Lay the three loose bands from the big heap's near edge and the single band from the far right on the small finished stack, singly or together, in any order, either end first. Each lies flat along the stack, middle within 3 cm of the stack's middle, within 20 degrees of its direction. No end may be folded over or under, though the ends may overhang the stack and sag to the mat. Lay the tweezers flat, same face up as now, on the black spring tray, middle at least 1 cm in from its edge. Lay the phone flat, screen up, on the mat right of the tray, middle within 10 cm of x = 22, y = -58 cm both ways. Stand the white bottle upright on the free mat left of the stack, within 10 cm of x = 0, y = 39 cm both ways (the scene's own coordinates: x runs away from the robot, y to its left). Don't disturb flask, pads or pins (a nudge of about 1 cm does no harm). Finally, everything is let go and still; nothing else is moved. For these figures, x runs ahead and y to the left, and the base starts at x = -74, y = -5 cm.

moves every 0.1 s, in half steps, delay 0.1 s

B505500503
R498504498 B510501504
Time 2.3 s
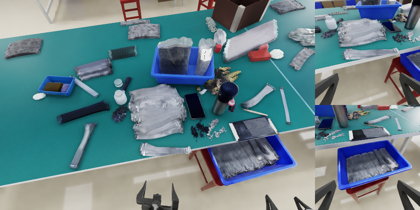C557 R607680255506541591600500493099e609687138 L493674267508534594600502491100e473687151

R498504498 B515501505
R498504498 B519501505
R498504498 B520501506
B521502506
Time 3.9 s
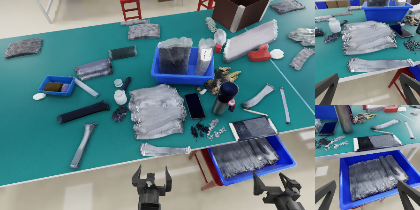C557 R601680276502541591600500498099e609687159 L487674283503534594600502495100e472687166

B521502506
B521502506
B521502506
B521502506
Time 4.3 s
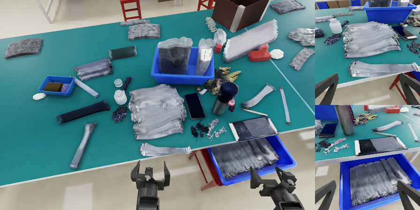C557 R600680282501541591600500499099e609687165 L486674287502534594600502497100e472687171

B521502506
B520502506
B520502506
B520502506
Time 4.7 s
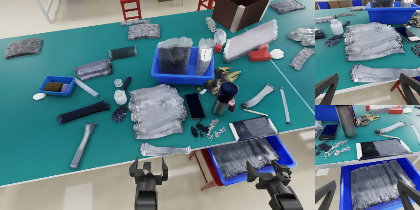C557 R598680288500541591600500500099e608687171 L484674291501534594600502498100e471687175

B521502506
B521502506
B521502506
B521501506
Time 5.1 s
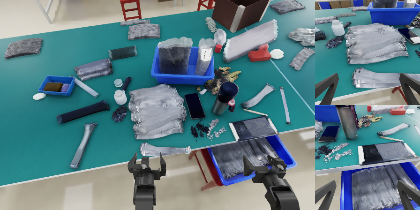C557 R596680293499541591600500501099e608687176 L482674295500534594600502499100e471687178

B521501506
B521501506
B521502506
B521502506
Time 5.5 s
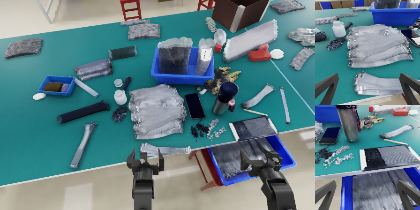C557 R594680299498541591600500503099e607687183 L480674300499534594600502500100e470687183

B521502506
B521502506
B521502506
B521502506
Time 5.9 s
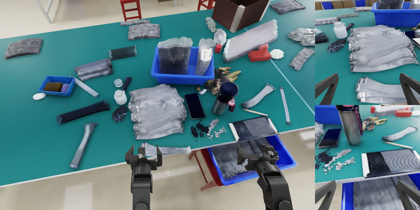C557 R592680305496541591600500504099e606687189 L478674304498534594600502502100e469687188

B521502506
B521501506
B521501505
B521501505
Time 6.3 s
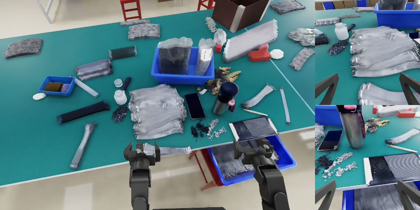C557 R590680311495541591600500505099e606687195 L476674309497534594600502503100e469687192

B521502506
B521502506
B521502506
B521502506
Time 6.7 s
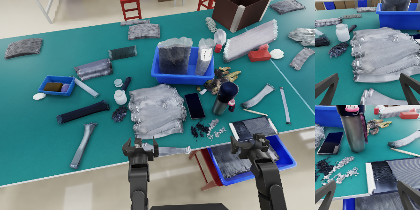C557 R588680316494541591600500506099e605687201 L474674313496534594600502504100e468687196

B520502506
B520502506
B520502506
B521501506
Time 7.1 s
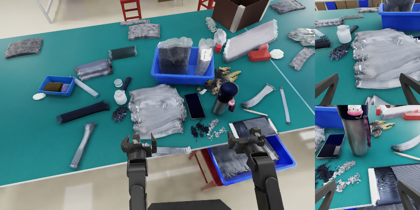C557 R586680322493541591600500508099e604687206 L471674317494534594600502505100e467687200

B521501506
B521501506
B516501504
B511501502
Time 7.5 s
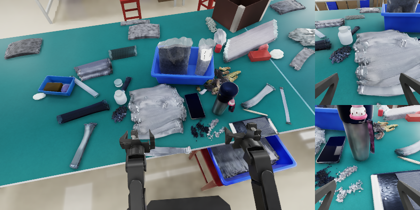C557 R584680327492541591600500509099e603687211 L470674321493534594600502506100e467687204

B506501501
hold
hold
hold
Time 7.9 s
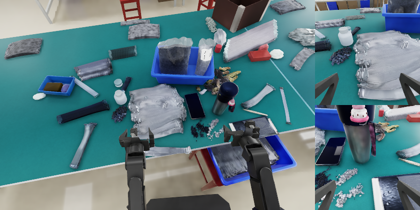C557 R583680329492541591600500509099e603687214 L469674323493534594600502507100e466687207

hold
L491502515494500500489
L480502531490498499489
L459494567484496497495
L440498588476494496500
L429496601474494498500
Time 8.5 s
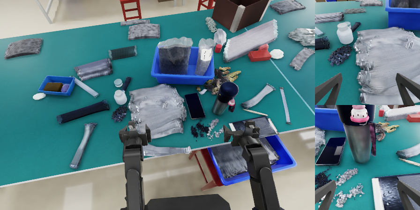C557 R583680329492541591600500509099e603687214 L465674330493544590600501507088e464685216

L431502599472494496500
L431510597470492496500
L431512597470492496500
L433512594470494496500
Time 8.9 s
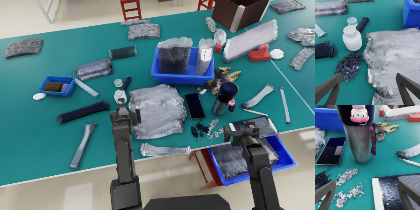C557 R583680329492541591600500509099e603687214 L453673350491560580599500511088e456678240

L438512588470494496500
L444514578472494496500
L451516573472496496500
L454518563474496496500
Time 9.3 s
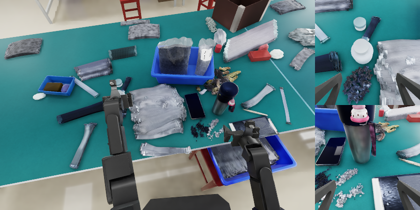C557 R583680329492541591600500509099e603687214 L442672367490573568599500515088e451665260

L454516557476494496500
L465516538482496497500
L474516524486498499500
L483516507492498499500
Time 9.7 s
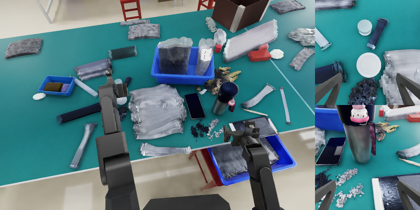C557 R583680329492541591600500509099e603687214 L436672377491581559599499516088e448653272

L488516499494498502500
L492506497
L492504497
L492504497
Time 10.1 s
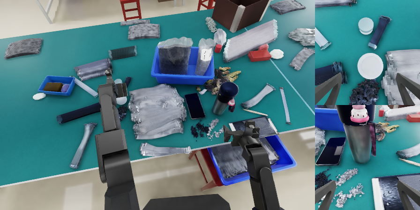C557 R583680329492541591600500509099e603687214 L435674378491582557599499517088e448651274

L492504497
L492504497
L496502500
hold
hold
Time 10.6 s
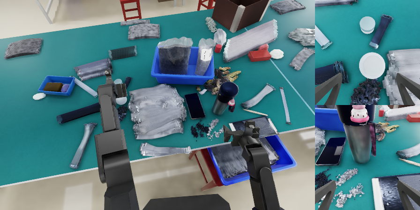C557 R583680329492541591600500509099e603687214 L434675377490582556599500517088e447651273

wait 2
L502510502
L504522500
L510548501
L516568503
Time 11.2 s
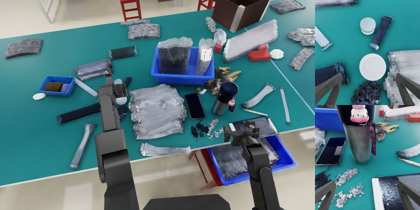C557 R583680329492541591600500509099e603687214 L434675378490581557598500517088e448650274

L518578505494500498500
L519574509494502496500
L517558513494502496500
L511536517
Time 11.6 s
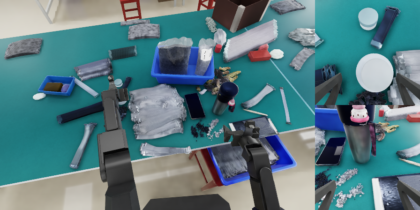C557 R583680329492541591600500509099e603687214 L434687380489582557598500518088e448650275

L513520517
L516520507
L518518501
L518512501
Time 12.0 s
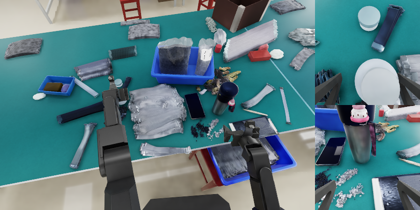C557 R583680329492541591600500509099e603687214 L433690382489582556598500519088e448646278

L518506503
L516504503
L516502505
L516502505
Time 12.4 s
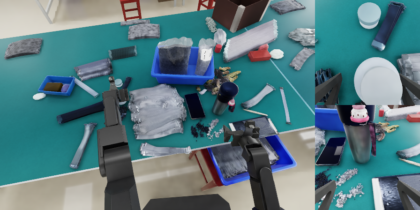C557 R583680329492541591600500509099e603687214 L433691382489582556598500519088e449646278

L514502503
L508500501
hold
hold
